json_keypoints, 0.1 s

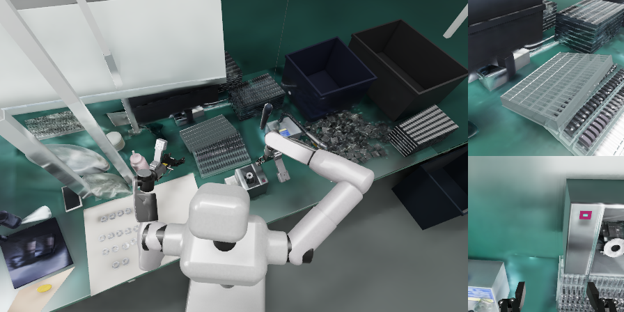R 446 -153 216, 23 3 -97, -43 90 -7, 70. L 469 304 152, 79 -25 -56, -29 -96 2, 70. Camera -176 -31 1298, 51 3 -86, 8 -100 1
{"right": {"points": [418.5, -156.1, 332.6, 465.0, -193.4, 219.1, 426.2, -112.0, 212.5]}, "left": {"points": [374.9, 334.5, 219.4, 456.1, 260.9, 152.8, 482.6, 347.3, 151.1]}}

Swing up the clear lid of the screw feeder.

{"right": {"points": [421.1, -160.6, 332.9, 467.5, -197.7, 219.3, 428.9, -116.2, 212.9]}}
